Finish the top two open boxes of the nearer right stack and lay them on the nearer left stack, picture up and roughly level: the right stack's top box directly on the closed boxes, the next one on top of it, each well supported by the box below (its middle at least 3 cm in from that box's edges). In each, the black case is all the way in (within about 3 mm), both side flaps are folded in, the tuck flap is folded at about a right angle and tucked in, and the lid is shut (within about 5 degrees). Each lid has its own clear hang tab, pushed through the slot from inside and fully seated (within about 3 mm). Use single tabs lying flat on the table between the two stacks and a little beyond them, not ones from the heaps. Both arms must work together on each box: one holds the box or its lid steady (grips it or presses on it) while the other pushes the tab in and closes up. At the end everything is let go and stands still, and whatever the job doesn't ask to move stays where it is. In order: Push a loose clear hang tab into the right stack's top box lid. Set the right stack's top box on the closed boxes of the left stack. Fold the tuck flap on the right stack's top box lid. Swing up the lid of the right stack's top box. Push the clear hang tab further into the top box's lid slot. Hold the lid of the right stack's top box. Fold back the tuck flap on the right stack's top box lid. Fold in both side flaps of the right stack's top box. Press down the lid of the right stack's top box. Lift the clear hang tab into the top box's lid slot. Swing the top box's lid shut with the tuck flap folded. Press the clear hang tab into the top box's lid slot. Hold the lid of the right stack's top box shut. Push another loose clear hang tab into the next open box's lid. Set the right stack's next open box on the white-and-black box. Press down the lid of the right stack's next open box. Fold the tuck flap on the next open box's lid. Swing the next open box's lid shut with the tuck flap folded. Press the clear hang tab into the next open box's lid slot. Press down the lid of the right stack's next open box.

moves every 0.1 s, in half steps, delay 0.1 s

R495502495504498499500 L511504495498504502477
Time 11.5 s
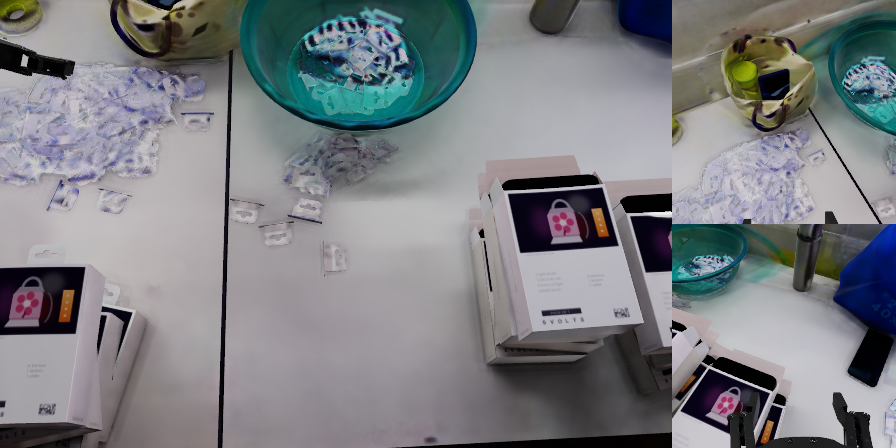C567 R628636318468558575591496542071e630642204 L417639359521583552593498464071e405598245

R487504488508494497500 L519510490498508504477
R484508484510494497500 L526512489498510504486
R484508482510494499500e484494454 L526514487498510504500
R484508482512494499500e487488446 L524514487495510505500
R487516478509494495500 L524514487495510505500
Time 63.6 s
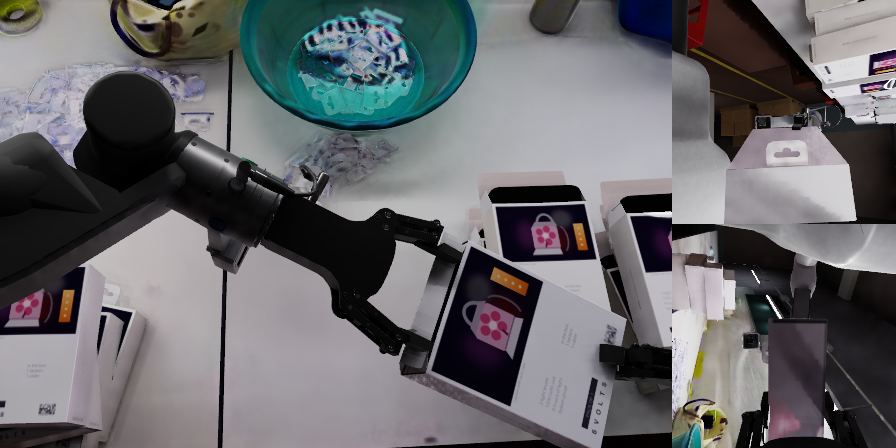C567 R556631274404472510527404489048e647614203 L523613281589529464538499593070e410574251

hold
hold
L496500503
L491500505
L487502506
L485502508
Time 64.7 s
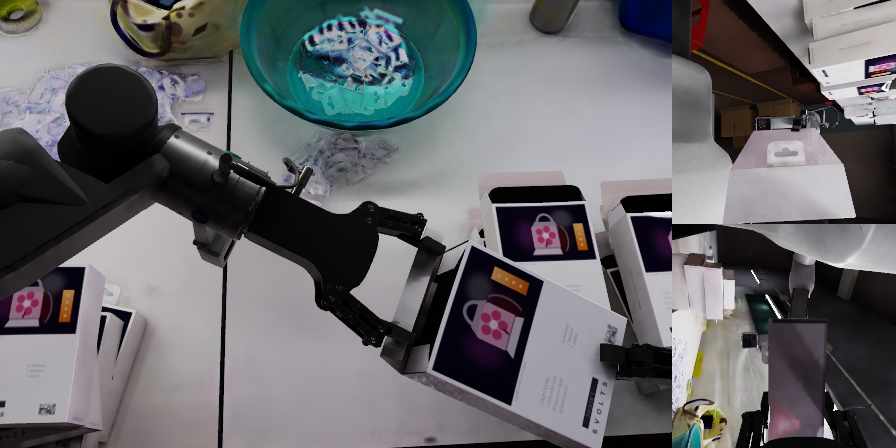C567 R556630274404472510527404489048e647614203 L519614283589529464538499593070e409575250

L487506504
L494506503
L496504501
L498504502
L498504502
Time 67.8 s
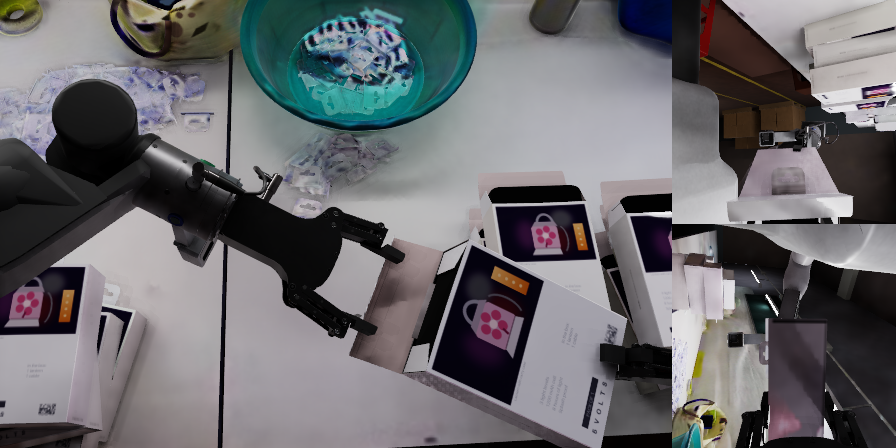C567 R556630274404472510527404489048e647614203 L512623285588529463539500592062e409578251

hold
hold
hold
L506490499500500498500
L510484497499500496500
L519488492497500492500
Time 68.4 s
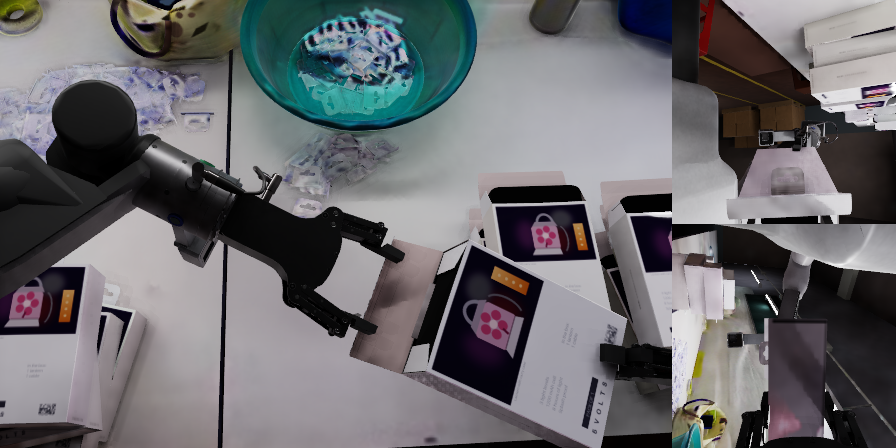C567 R556630274404472510527404489048e647614203 L513622285589528463538500592062e409578251

L523498491497500492500
L522504489497500492500
L515502492497500494500
L513502494
L513502494
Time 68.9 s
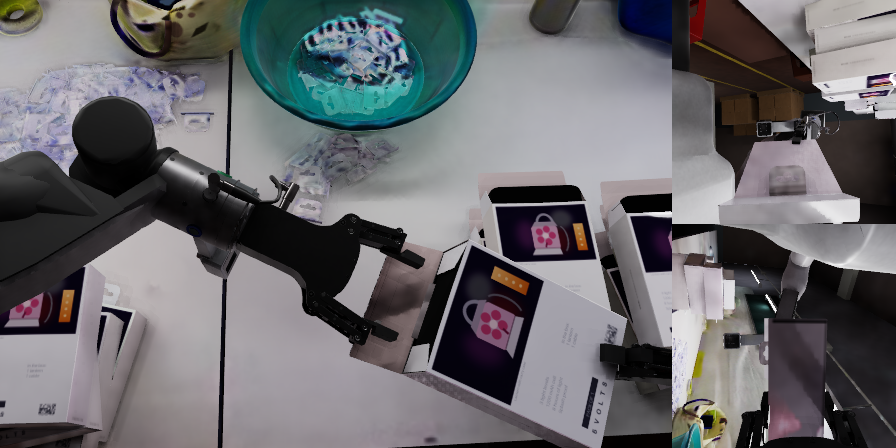C567 R556630274404472510527404489048e647614203 L517622284590522463538500592062e409579252

L513502494
L513502494
L515502494500500498500
L511500493
L505500495
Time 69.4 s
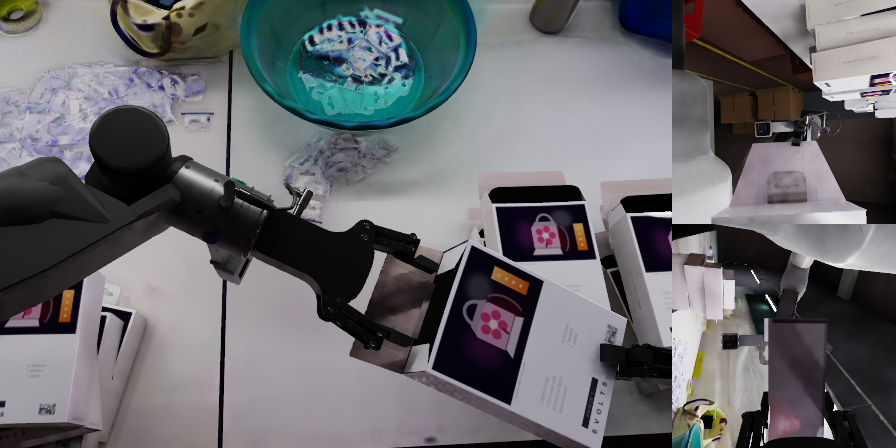C567 R556630274404472510527404489048e647614203 L520623283591521463538499593062e410579254

hold
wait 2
L504500500
L506500501
L504502499
L504502499
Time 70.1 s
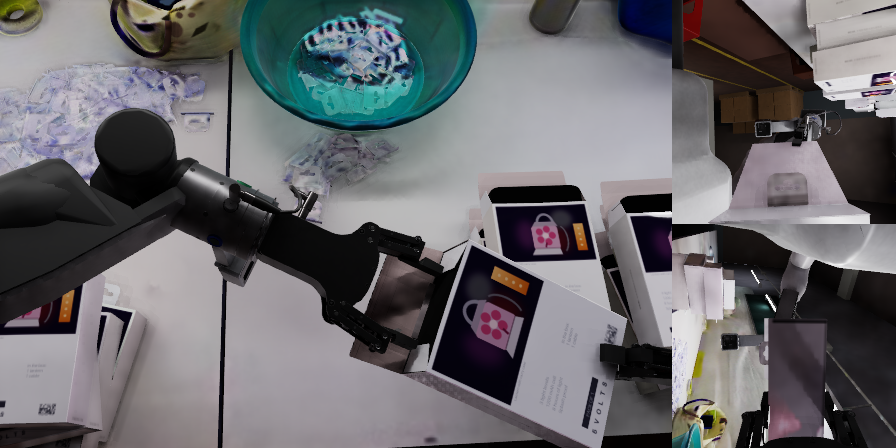C567 R556630274404472510527404489048e647614203 L521623282591521463538499593062e410579254

L504502499
L504500499
L504500499
L504500497
L504502497
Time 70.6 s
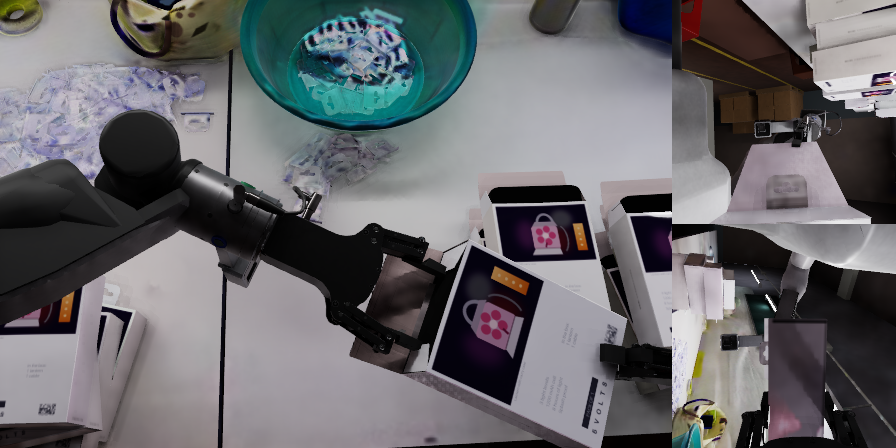C567 R556630274404472510527404489048e647614203 L522623282591521463538499593062e410579255

L502502498
L504502499
L500500500
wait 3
L498500498
L498502498
L498504500
L498504500
L498506500
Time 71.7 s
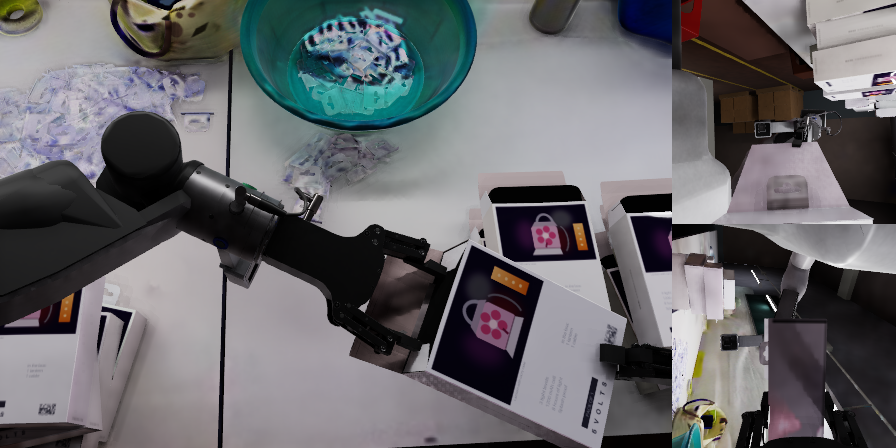C567 R556631274404472510527404489048e647614203 L522623282591521463538499593062e410580255

L498506500
L498506500
L498506500
L498508502
L498506502
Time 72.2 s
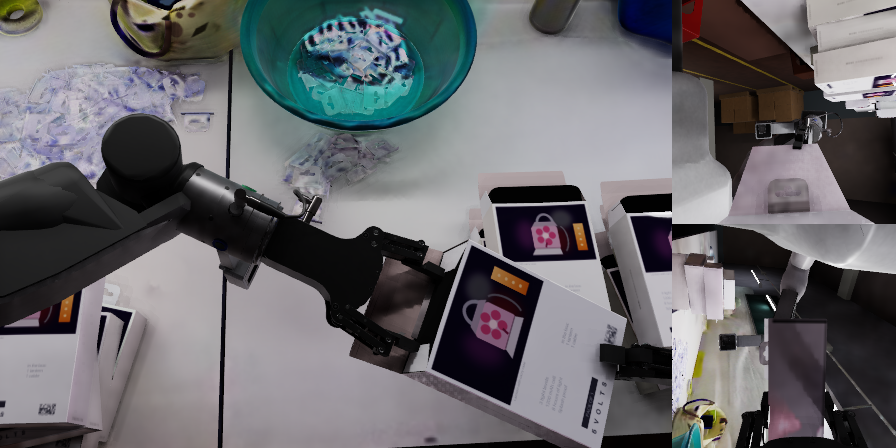C567 R556631274404472510527404489048e647614203 L522624282590521463538499592062e410580255

L498506502
L500500500
hold
hold
hold
